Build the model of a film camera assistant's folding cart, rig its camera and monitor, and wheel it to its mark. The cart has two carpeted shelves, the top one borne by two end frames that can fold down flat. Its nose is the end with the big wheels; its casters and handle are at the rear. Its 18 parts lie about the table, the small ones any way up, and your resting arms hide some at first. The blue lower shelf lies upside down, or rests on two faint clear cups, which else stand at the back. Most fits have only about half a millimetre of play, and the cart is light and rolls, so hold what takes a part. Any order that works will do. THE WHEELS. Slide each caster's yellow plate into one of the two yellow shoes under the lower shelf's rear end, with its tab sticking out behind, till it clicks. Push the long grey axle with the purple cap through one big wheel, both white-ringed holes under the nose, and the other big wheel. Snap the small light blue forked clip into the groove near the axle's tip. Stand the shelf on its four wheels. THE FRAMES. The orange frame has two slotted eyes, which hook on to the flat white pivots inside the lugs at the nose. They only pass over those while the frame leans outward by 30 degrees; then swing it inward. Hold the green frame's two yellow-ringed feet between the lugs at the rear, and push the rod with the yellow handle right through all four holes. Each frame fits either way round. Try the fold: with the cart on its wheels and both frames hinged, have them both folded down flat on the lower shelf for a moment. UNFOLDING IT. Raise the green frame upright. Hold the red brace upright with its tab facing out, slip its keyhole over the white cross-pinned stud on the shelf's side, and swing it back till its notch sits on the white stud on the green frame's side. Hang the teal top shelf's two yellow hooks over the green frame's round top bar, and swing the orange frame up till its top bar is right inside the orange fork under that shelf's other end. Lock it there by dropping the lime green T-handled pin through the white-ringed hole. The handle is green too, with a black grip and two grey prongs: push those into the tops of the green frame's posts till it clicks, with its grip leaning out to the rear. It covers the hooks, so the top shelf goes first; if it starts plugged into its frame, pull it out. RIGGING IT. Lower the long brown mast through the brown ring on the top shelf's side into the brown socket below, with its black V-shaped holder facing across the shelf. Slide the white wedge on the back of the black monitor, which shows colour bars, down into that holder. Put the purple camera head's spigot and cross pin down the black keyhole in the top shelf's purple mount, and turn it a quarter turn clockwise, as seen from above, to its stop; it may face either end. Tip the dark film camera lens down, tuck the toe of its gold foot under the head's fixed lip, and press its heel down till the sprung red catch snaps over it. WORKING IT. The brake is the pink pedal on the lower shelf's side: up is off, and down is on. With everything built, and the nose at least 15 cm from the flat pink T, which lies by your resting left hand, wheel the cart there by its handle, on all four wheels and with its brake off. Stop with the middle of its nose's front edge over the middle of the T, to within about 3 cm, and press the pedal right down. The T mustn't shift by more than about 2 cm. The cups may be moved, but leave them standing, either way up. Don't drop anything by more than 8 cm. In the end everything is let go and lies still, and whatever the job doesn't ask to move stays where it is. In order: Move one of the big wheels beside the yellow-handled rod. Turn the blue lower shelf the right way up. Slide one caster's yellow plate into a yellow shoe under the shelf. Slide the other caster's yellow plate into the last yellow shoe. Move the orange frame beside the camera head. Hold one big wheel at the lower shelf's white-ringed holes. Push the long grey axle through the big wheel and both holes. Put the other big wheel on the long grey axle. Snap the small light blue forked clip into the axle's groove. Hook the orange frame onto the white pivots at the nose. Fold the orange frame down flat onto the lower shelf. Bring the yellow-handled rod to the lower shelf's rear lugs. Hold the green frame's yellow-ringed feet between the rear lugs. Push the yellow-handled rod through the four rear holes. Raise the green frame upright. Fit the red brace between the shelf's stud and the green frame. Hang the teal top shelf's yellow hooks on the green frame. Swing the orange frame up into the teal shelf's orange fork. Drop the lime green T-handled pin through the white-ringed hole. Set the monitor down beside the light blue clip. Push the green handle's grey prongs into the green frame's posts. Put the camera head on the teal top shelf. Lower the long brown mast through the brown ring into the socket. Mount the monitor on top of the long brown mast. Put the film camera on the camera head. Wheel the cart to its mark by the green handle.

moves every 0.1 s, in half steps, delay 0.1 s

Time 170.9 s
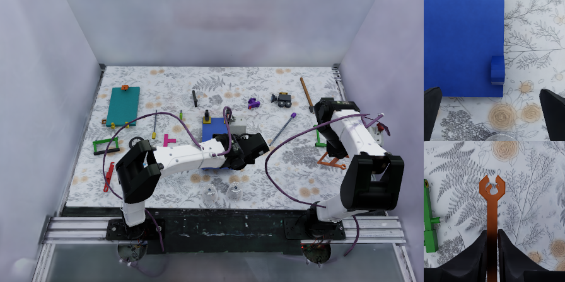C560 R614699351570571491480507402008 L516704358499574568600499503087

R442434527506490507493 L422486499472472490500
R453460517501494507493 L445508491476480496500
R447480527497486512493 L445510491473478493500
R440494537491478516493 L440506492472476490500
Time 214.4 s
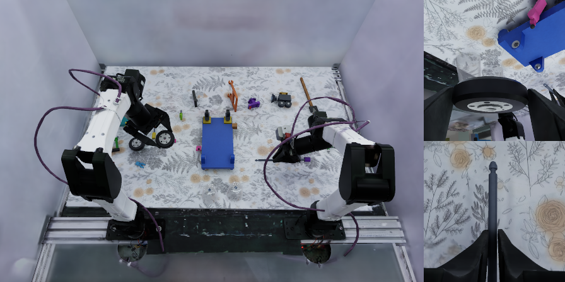C560 R552717350415552498499502600008 L459688361524597505557482580063

R471506542505504509493 L555464493527540483490
R479498532505504509493 L555476498529544482490
R488486523505504509493 L558484508535548480490
R489484515504502511493 L556492511537548481490
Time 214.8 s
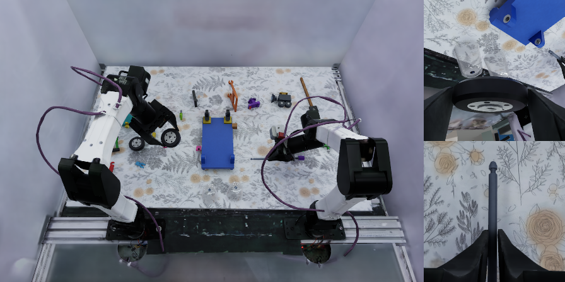C560 R550720355415552500500501600008 L466683359531595511570470565063

R490484509502502510493 L558498512537550481490
R490484509502500510493 L560500513538550482490
R491486507501500507493 L561498515541550481490
R493488506502500505493 L559498515541550481490
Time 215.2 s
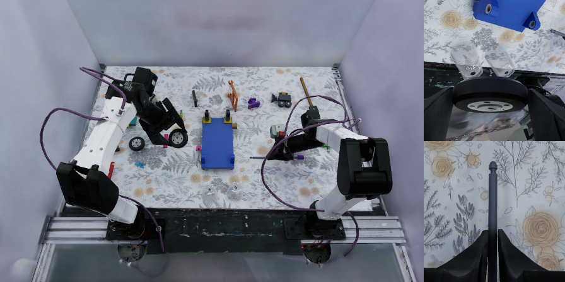C560 R549719355413550500501501600008 L474683359539591516579458544063

R496492505 L560494517541550481490
R498494506 L560492517544550480490
R498496504 L561494515544550480490
R500496504 L561492515546550480490
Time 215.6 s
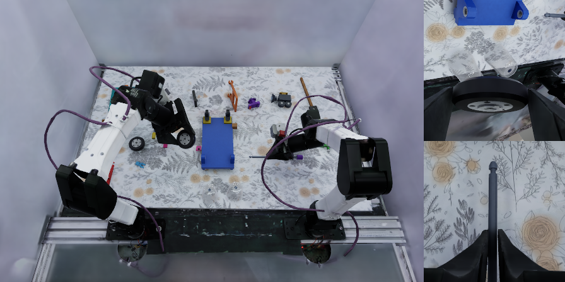C560 R549718355413549500501501600008 L481683359549585521583448518063

R501496503 L563490516546548480490
R501496503 L563488516548548479490
R501498503 L563490514548548479490
R500498504 L562488514548550479490
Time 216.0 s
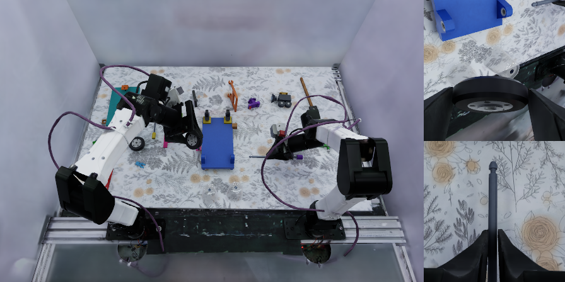C560 R549718355413549500501501600008 L488683359558578524581442492063

R500496504 L563484516548550479490
R500498504 L563484514551550478490
L564486513551548478490
L563486510551548478490
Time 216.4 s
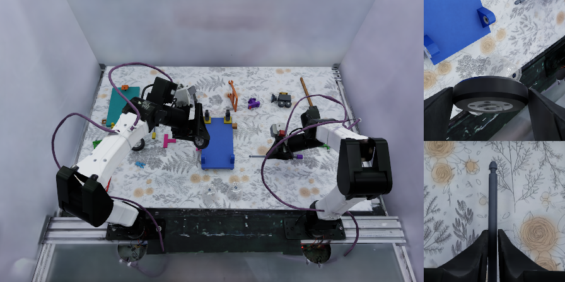C560 R549718356413549500501501600008 L495682359567570524574442465063

L564482513552548477490
L564478513553548477490
L563480510553548477490
L564480508553546477490
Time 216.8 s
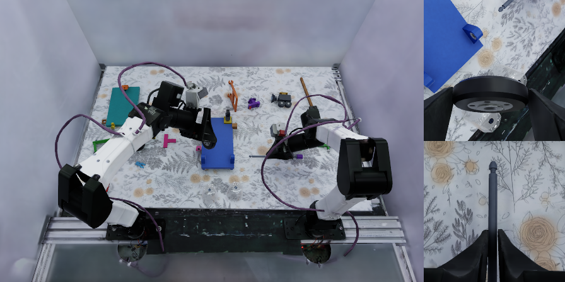C560 R549718356413549500501501600008 L502682358575562523561447441063

L563482510554546476490
L563482510554546476490
L563482510554546476490
L564482508554546476490
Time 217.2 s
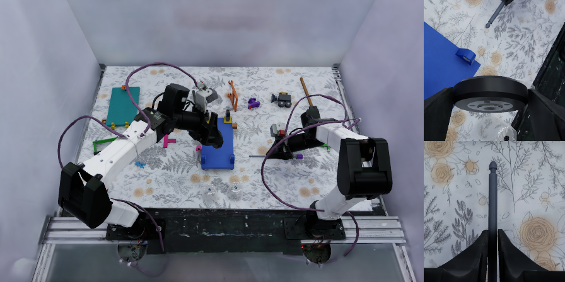C560 R549718356413549500501501600008 L509680358583551520545458421063

L565488506553546477490
L563494505553544477490
L564504504553544477490
L564510504554544476490
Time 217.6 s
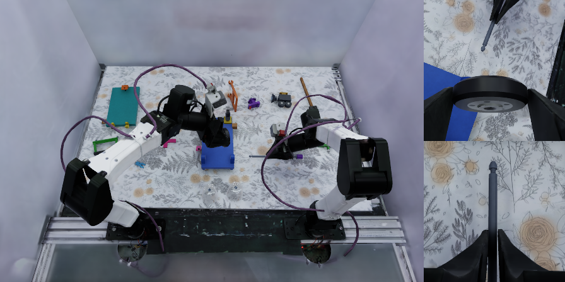C560 R549718356413549500501501600008 L516680357590542514527473407063

L566534504550542476490
L564552504547538477490
L557554505539532480490
L549558504532524481490
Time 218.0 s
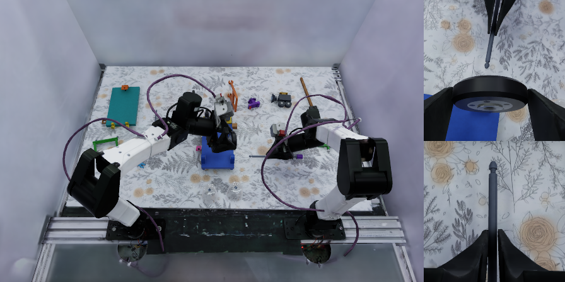C560 R549718356413549500501501600008 L522690356593536506511487401063

L541556505528518481490
L538566503522514484490
L530550502519512486490
L530544502516510487490
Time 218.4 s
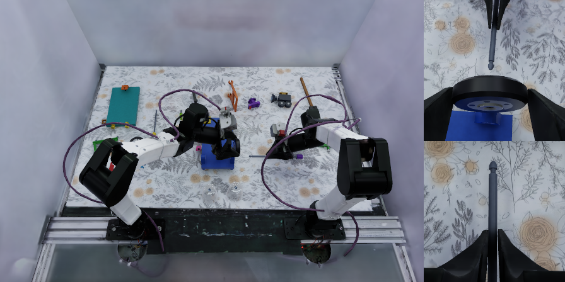C560 R549718356413549500501501600008 L526702356594534503506493400063

L525536502514508487490
L525540502514508487490
L522544501511508490490
L518536499510506491490
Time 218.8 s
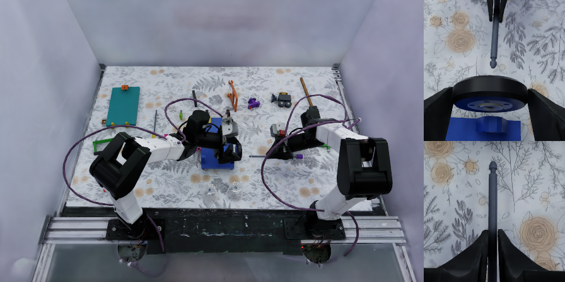C560 R549718356413549500501501600008 L528709357595532503505495400063

L518516499510506491490
L516512498510506491490
L513514499508506491490
L512520498508504492490
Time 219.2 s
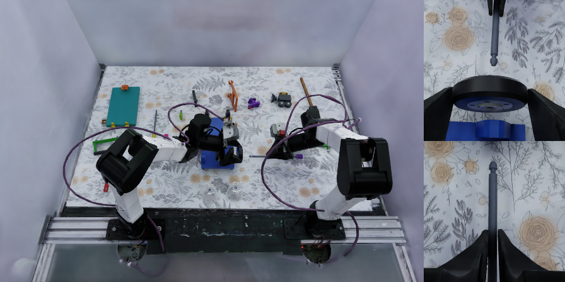C560 R549718356413549501501501600008 L529711357595530503504497400063

L511524496505504493490
L511520496505504493490
L512518497507504494490
L511514496507504494490
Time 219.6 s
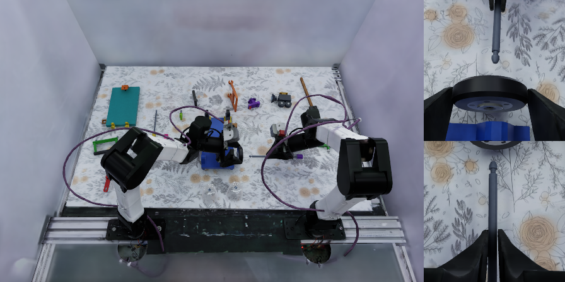C560 R549718356413549501501501600008 L529715357595530502504497400063

L509510495504504495490
L506506496504504495490
L505506498504504495490
L505506498504504495490
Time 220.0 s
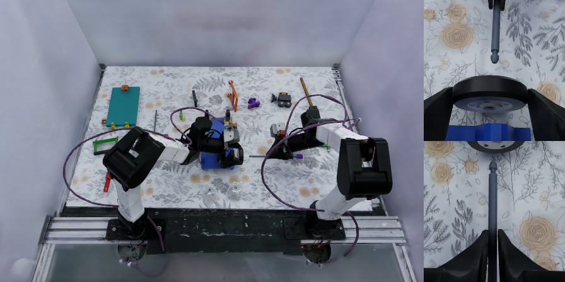C560 R549718356413549501501501600008 L530715357595530502503497400063

L505506498504502495490
L506504496504502495490
L504500495504502495490
L505494498
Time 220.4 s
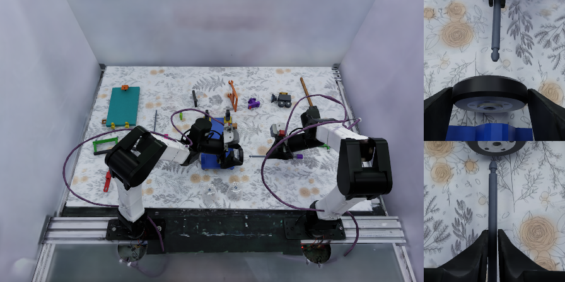C560 R549718356413549501501501600008 L530717357596529502503499400063

L503494499
hold
hold
L499502497
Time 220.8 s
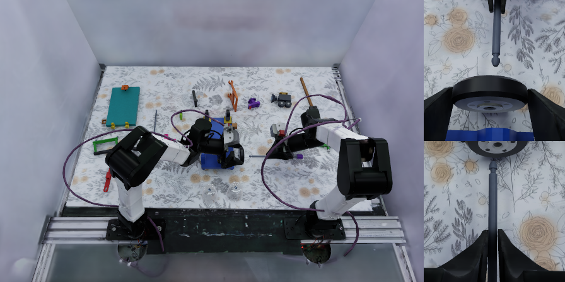C560 R549718356413549501501501600008 L531716357596527503503500400063

L499502497
L499504497
L499504497
L499504497
hold
R494498498 L502498496
R488498497 L503494493
R483498495 L506492492
R487500494 L503490493498500499490
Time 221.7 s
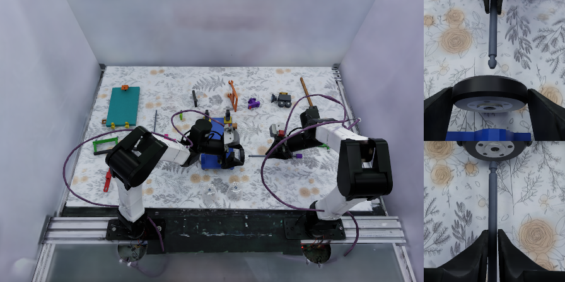C560 R547717356413549500500498600008 L531716356596527501501500400063

R494506493 L502490496
R500510491492504499493 L500490500
R502514490492502499493 L499490502
R502514490492502499493 L499490502
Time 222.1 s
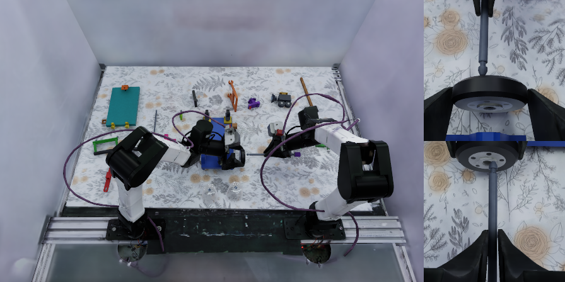C560 R546716356413549501500497600008 L531716355596527501501500400063

R502512490492502499493 L499490502
R502512490494502499493 L499490502
R502512490494502499493 L499490502
R501510492 L499490502
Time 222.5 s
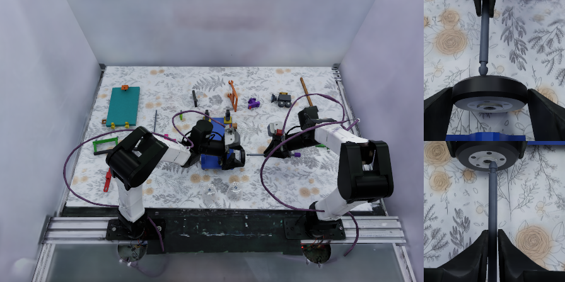C560 R546717356413549501500499600008 L531716355596527501501499400063

R500506496 L499490502
L499490502
L499494502
hold
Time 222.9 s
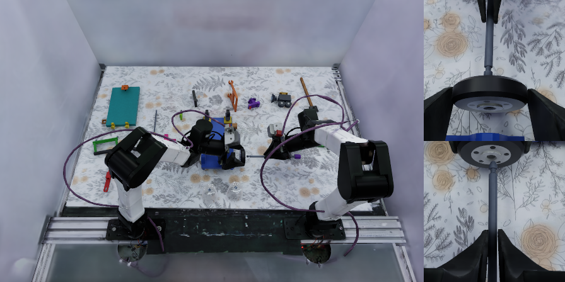C560 R546717355413549501501500600008 L531714355596526501501500400063

L499504502
L499504502
L499504502
hold
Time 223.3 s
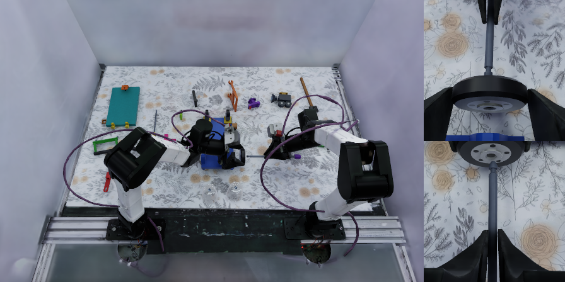C560 R546717355413549501501500600008 L531714355596527501502499400063

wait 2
R496500498
R490500498
R486500498
R483498499
R483494504
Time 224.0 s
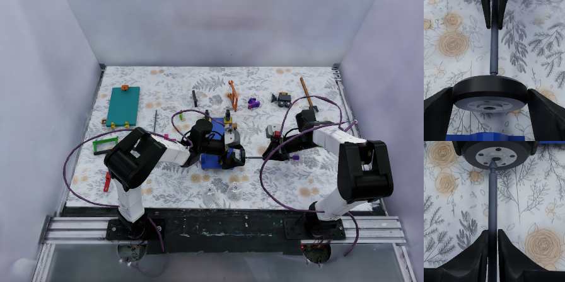C560 R545719354413549499500502600008 L531715355596527502502499400063

R482492505
R485488509 L504494502
R488486508507498503493 L506490502
R488484508507498503493 L506488502504504495490
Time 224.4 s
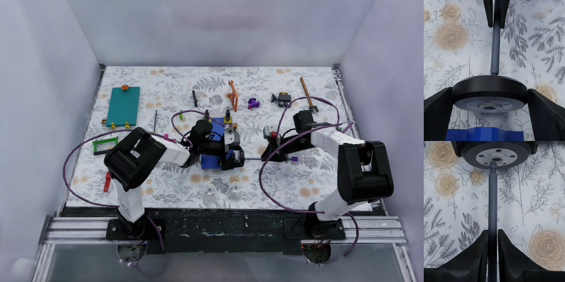C560 R544720354414551500502504600008 L530716355596529502503498400063

R488484508508496506493 L506488502504504495490
R488484508507496505493 L506488502504504495490
R489484506508496506493 L506490502504504495490
R489484506507496505493 L506490501504504495490
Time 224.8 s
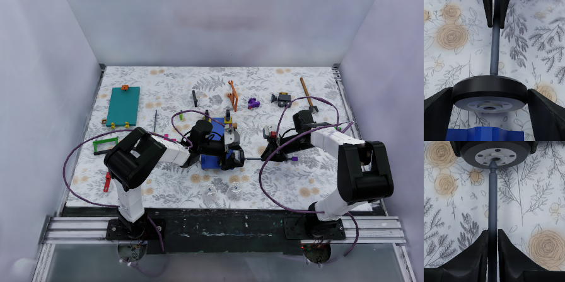C560 R544720354414552500502504600008 L530716355596529502503498400063

R491484507507498505493 L506490501504504495490
R491486505505498504493 L506490501
R491486505504498506493 L506492501
R492488503502498505493 L507492499
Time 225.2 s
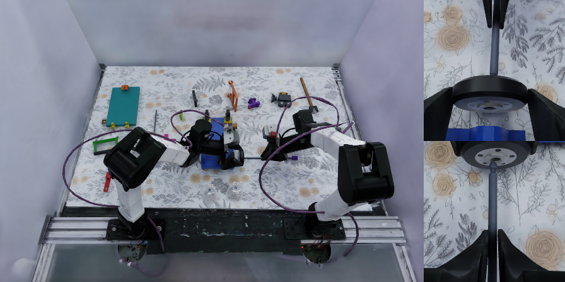C560 R544719354415552501502502600008 L530715355596528502503498400063

R492490503502498505493 L507494499
R492490503502498505493 L507494499
R492490503 L507494499
R492490503502498505493 L507494499
R492490503502498505493 L507494499
R492490503502498505493 L507494499
R492490503502498505493 L507494499
R492490503502498505493 L507494499
R492490503502498505493 L507494499
R501490503502498505493 L507494499
R506490502502498505493 L507494499
R510490502 L507494499
R516490503 L507494499
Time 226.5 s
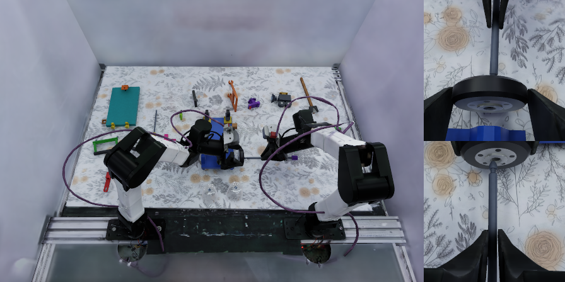C560 R544719354415552500501501600008 L530715355596528502502498400063

R521490502 L506494501
R524494500 L504498500
R520498498 L502504496
R517502496 L498510495
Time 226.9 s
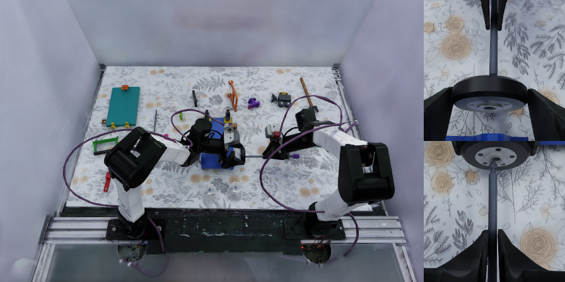C560 R546717355413550501500498600008 L532713356597525501501501400063

R514504497493502501493 L494512498496498505490
R513504499493502501493 L494512499496498505490
R513504499493502501493 L494512499496498505490
R513504501493504501493 L494512499496498505490
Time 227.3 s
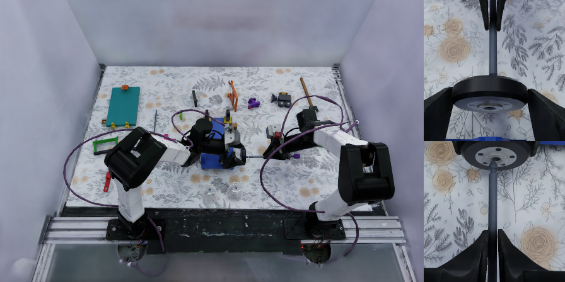C560 R546717355413550500499498600008 L532713355597525501501501400063

R509504500496502500493 L494510499496498505490
R509504500 L494510499496498505490
R509504500 L493510501496496505490
R509506500 L492510503496496505490
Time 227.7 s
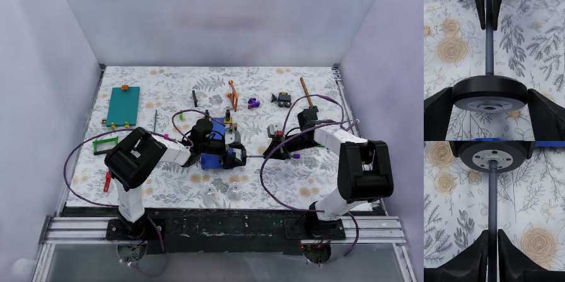C560 R546717355412548500499499600008 L532714355597526500500500400063

R507506499 L493506506
R505506498 L493504506
R504506500 L496502505
R504506500 L498500506
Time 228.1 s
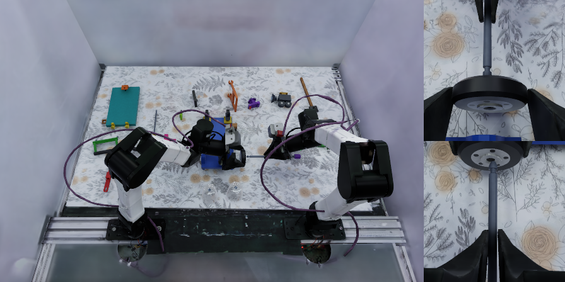C560 R546717355412548500499500600008 L532715354596527499500498400063

R504506500 L500498504
R504506500 L500498504
R502506501
R502504501
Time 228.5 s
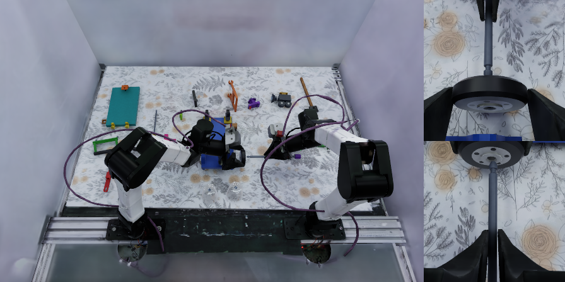C560 R547717355413549500500500600008 L532715354596528500501498400063

hold
hold
hold
hold
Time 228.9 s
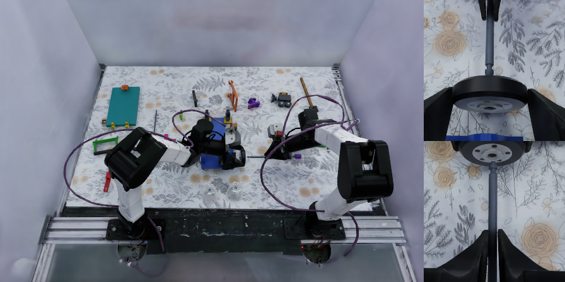C560 R547718355413550500500499600008 L532715355596528501501499400063

R498502499
R498502499
R497502497
R499502497
R499502497
hold
R499504497
R499502497
R500502496
R500502496
R500504496
R500502496
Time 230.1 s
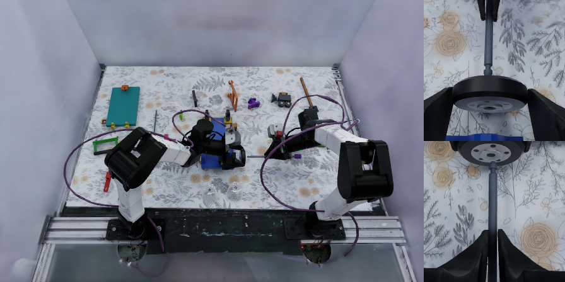C560 R547718355413550500500500600008 L532715355596528501501499400063

hold
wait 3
R494498499
R489498500
R485498500
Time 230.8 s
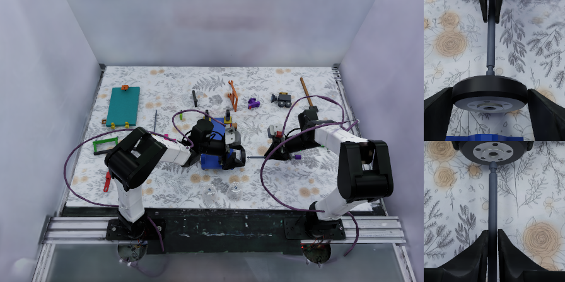C560 R547718355413550500501501600008 L532715355596528501501499400063

R478496501
R476494500
R477494503
R483494504
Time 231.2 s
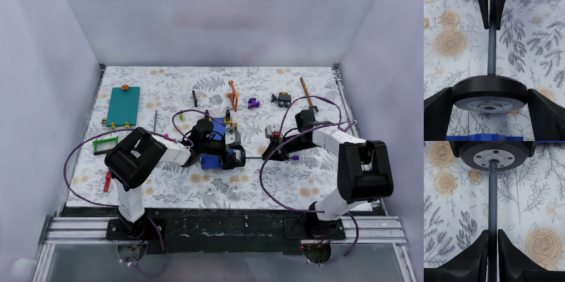C560 R544718354413550500501502600008 L532715355596528501501499400063

R488496502
R493498501
R496498500
R496498500
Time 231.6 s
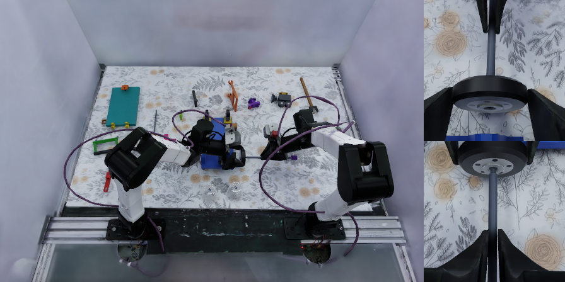C560 R543718354413549500501502600008 L532715355596528501501499400063

R496498500
R497498501
hold
hold
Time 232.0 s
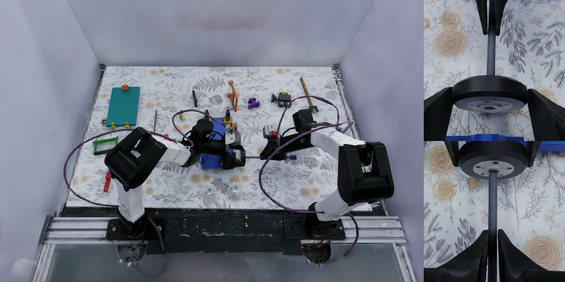C560 R543718355413549500500501600008 L532715355596528501501499400063

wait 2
R491500500
R484500502
R480500502
R485500500
R487500501
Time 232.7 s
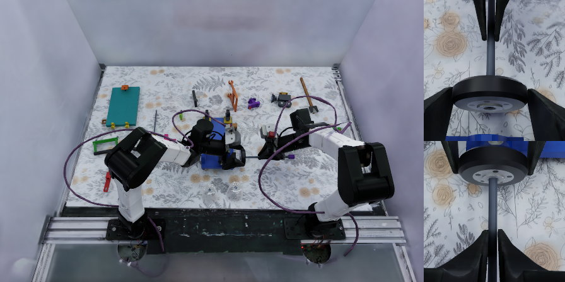C560 R540718355413550500499499600008 L532715355596528501501499400063

R487500501
R482500501
R482500501
R488500502
